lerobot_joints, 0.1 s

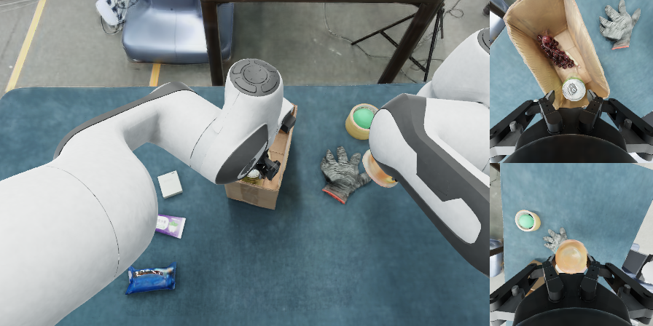R joints -30 3 27 -123 -2 126 26, 541 -290 248, 0 0 -100, -96 -28 0, 60. L joints -7 18 -19 -115 10 134 -40, 548 -3 172, 3 1 -100, -60 -80 -3, 71. Camera 255 -7 871, 39 2 -92, 6 -100 0
{"right_j1.pos": -30.4, "right_j2.pos": 2.8, "right_j3.pos": 26.7, "right_j4.pos": -123.5, "right_j5.pos": -1.6, "right_j6.pos": 125.7, "right_j7.pos": 25.9, "right_grip.pos": 71, "left_j1.pos": -7.1, "left_j2.pos": 18.3, "left_j3.pos": -19.0, "left_j4.pos": -115.4, "left_j5.pos": 10.2, "left_j6.pos": 133.5, "left_j7.pos": -40.4, "left_grip.pos": 83}

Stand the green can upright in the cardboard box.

{"right_j1.pos": -30.4, "right_j2.pos": 2.8, "right_j3.pos": 26.7, "right_j4.pos": -123.5, "right_j5.pos": -1.6, "right_j6.pos": 125.7, "right_j7.pos": 25.9, "right_grip.pos": 24, "left_j1.pos": -4.8, "left_j2.pos": 12.8, "left_j3.pos": -20.5, "left_j4.pos": -116.6, "left_j5.pos": 4.9, "left_j6.pos": 129.5, "left_j7.pos": -34.4, "left_grip.pos": 92}
